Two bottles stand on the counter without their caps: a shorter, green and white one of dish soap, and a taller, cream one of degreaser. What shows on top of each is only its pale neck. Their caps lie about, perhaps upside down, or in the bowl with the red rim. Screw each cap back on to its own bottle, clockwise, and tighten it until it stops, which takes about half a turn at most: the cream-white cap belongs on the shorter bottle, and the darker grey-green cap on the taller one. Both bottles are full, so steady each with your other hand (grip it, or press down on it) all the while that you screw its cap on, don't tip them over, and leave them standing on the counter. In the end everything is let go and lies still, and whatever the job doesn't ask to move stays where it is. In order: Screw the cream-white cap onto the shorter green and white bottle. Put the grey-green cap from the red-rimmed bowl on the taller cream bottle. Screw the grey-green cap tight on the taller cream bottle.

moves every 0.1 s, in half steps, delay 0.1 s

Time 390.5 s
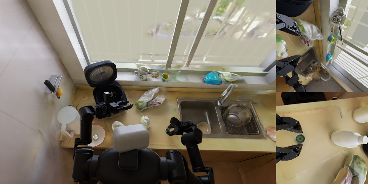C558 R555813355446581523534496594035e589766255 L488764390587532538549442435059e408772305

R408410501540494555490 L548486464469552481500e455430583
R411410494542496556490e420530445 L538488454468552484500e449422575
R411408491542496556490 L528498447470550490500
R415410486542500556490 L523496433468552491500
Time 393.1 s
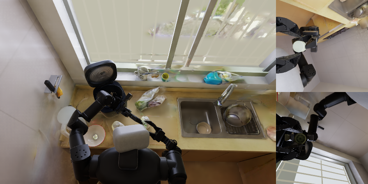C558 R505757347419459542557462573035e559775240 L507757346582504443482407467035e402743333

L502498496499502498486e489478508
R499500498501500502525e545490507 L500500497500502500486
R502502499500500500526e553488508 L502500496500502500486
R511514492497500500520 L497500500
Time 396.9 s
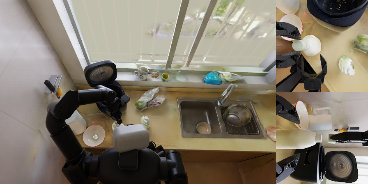C558 R463794351416503554554501584092e562776243 L459769353500600500576499435035e408656322

R451498529
R454500529
R457498527
R475498516502498499460e505508536
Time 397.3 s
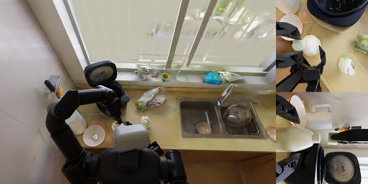C558 R454795356415503553553500585092e560779251 L459769353500600500576499435035e408656322

R489496508502498499460e523504531
R498500504500498497460
R497500502499500498463
R498500501500500500463
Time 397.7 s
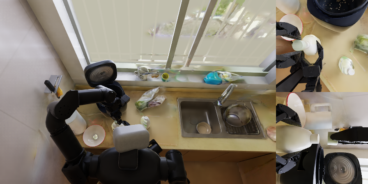C558 R453794357415503552553500585072e561780255 L459769353500600500576499435035e408656322

R500500500500500500463e510500507
Re510500507
hold
hold
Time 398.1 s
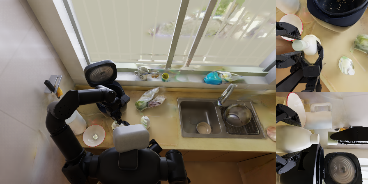C558 R453794357415503553553500585072e561780256 L459769353500600500576499435035e408656322

hold
L500508503
L500516503
L497530500
L496536498
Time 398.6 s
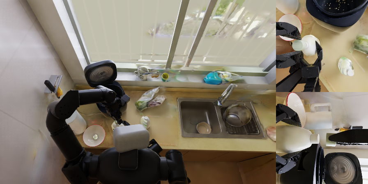C558 R453794357415504552552500585072e562780256 L459772355501600501576500435035e408657323

L496534495
L499530496
L499528496
L500526497
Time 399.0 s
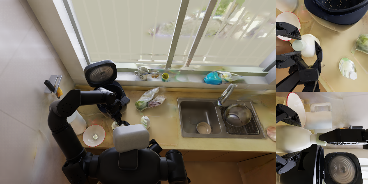C558 R453794357415503553553500585072e562780256 L459778354501600500576499435035e408660326

L499518498501506502490
L500512500501512502490
L500506500500532500490
L500506497500550500490
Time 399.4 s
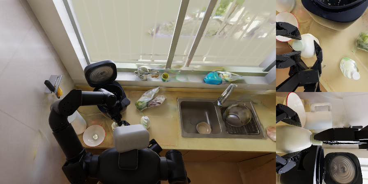C558 R453794357415504553553500585072e562780256 L459780354501600500568500427035e408662328

L500506497498560501490
L500506497500566503490
L498506497501562502490
L498508497501560502490
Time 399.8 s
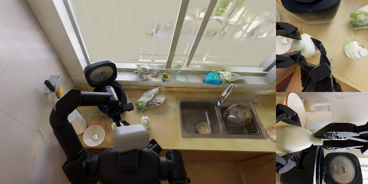C558 R453794357415504553553500585072e562780256 L459780354501600500529500404035e405667330

L498508497500556503504e471540514
L498508497500554503500e470538510
L498508497500554500500
L496508498500556500500
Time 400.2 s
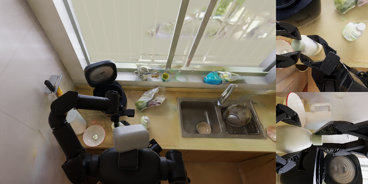C558 R453794357415504553553500585072e562780256 L459780354500600500488500401035e400672331

L496508498500556500500
L494510499501558502500
L494510499501564502506
L494510499500566500500e468508484
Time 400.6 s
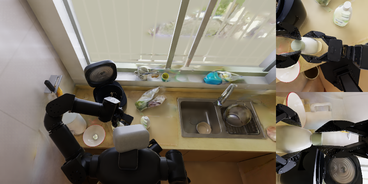C558 R453794358415504553553500585072e562780256 L459780354500600500445500416035e395671328

L494508499500568500507e465516486
L496508501500568500500
L496508501500568500500
L497506502500570500500
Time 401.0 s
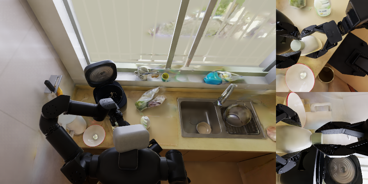C558 R453794357415504553553500585072e562780256 L459781353499600500410500456035e390673326

L497502502499570498500
L498502504499568498500e490528510
L498502504500568500500e498530517
L501502504500570500500
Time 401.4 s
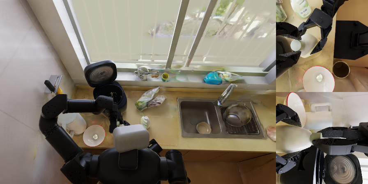C558 R453794357415504552552500585072e562780256 L458781354500600500400500509036e389676327

L502502503500570500500
L502502503498570501500
L502500503498572501500e523528528
L502500503500572500500e519536529
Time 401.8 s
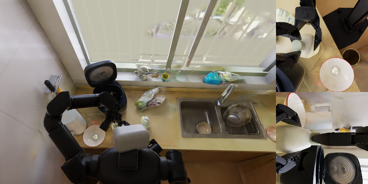C558 R453794357415504552552500585072e562780256 L458781353499600500420500559035e393679331

L508500504502566499500
L508498504502560499500
L507498502500542500500
L507498502500524500500
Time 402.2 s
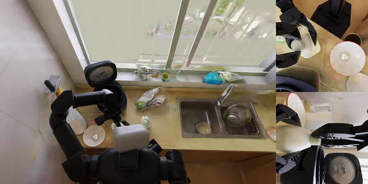C558 R453794357415504552552500585072e562780256 L458782354499600500451500587035e396685335

L507498502500510497524
L507498502500502497524
L504500499500500500518
L502500499500500500507
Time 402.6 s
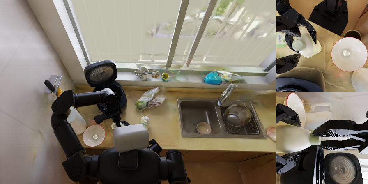C558 R453794357415504552552500585072e562780256 L458781354500600500455499589057e396686336

hold
hold
hold
hold
R500500500500500500521 L503490500
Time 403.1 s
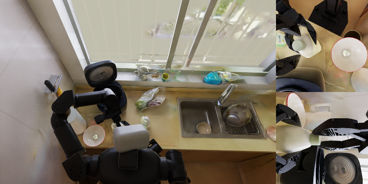C558 R453794357415504552552500585072e562780256 L458781354500600500455500589058e396686336

R500500500500500500521 L502480499
R502500499500500500518 L486476498497498502500
R502498496500500500508e517498510 L472480499495496506500
R530490483508500494500e545486497 L448522497490490513500e502492499
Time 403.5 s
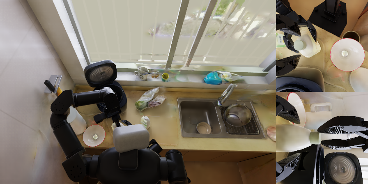C558 R454795358416504553553501585092e565778255 L456777353498600498454501589058e396685336

R555480470515496486500 L427562492486486518500e502512506
R586482468532494469500 L412586486482484523500
R607484473548490454500 L410592480479482523500
R616482479562486442500 L409590478481482524500
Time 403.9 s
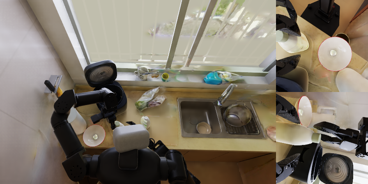C558 R470791352415510551546470583092e581770254 L440792351485598486444503583058e397689337

R620482483570482436500e612414499 L409584478482482526500
R612478487571478438500e600408508 L410576480482484526500
R606484491570476436500 L412570478482484526500
R595478497570470436500 L427554479487486522500e526524515
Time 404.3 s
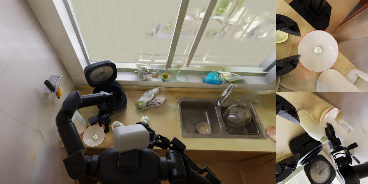C558 R494787350415524547508418557092e603752256 L422807348471591472434502575058e400697340

R587476500569468439500 L440542482489490518500e527514513
R579474506569464442495 L460522493494496512500
R572474506566460441495 L479510495498498507500
R561474515562462446478e516454508 L492502496
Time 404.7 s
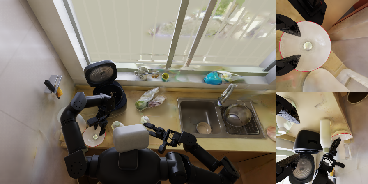C558 R511782350417539541460409505089e615732262 L414813346465587466431500572058e404700342

R550474517557464453480e506480505 L498502497e515484504
R533478518541474467474 Le518478504
R518482514525484479483 L493496500
R505492504510492490491 L493498500
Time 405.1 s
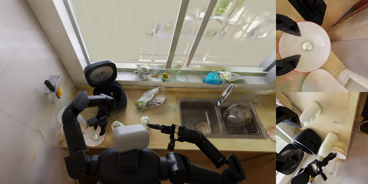C558 R518778353421548538441426470061e617726264 L414813345464587466431500572058e406699343

R500496503
R499500498
hold
hold
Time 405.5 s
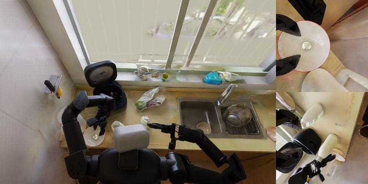C558 R518778354421548538440427468058e617726264 L414813345464587465430500572058e405698343

hold
hold
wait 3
L496512495
L490522490
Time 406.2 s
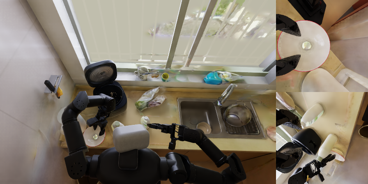C558 R518778353421548538440427468058e617726264 L414814346464587466431500572058e405699343

L483534480
L478542477
L479544475e494518499
L481544474e497518500
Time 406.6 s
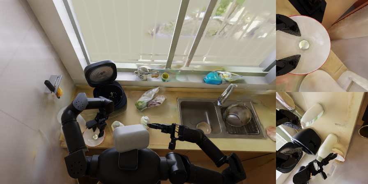C558 R518778353421548538440427468058e617726264 L410822342465587466430500572058e403702343

L484530482
L489520486
L497510492500498500462
L498506494500498500462
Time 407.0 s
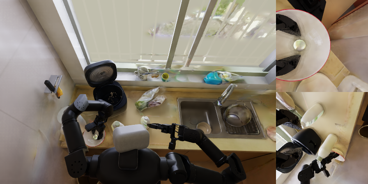C558 R518778353421548538440427468058e617726264 L408826340464587466431499572050e403704343

L499502496497498500471
L499502496497498500487
L499484498500500500487
L499468498500500500487
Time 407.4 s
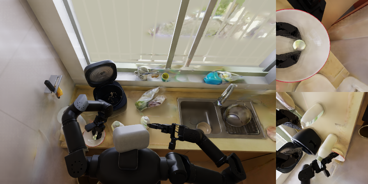C558 R518778353421548538440427468058e617726264 L408825340464587465430500572034e402702342

L510426513504490499490
L521396525510482500490
L542388556522464499490
L558394572527448500490
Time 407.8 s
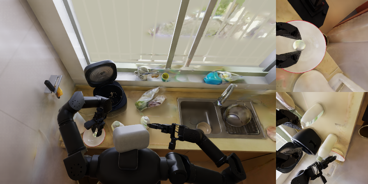C558 R518778353421548538440427468058e617726264 L414807343471589466420497560034e402690339

L568412584530438500490
L574428582532432499490
L578440574528428497490
L580444565522430496490
